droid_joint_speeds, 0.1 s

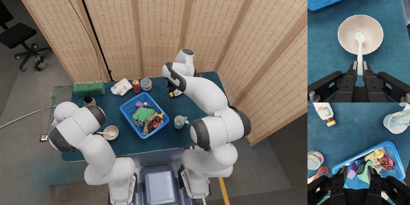R joints -18 -4 25 -122 18 118 42, 520 -121 314, -1 25 -97, -100 -5 -1, 40. L joints 6 11 35 -143 -37 122 113, 325 432 87, 2 -54 -84, -100 -4 1, 9. Camera -166 21 1248, 53 -2 -85, -8 -100 -2

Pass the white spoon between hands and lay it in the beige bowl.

[0.00, 0.00, 0.00, 0.00, 0.00, 0.00, 0.00, 0.53, 0.00, -0.01, 0.00, -0.01, -0.01, 0.01, -0.01, 0.95]
